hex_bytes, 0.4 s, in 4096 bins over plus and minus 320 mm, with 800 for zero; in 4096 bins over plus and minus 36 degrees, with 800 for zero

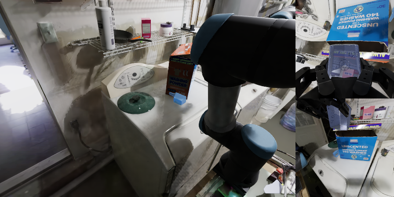R 438 184 809, -47 56 68, -70 23 -67, 57. Camera 558, 1 57 82, 100 -2 0

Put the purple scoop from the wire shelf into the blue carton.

87582885B7EB7DA7F8CE0
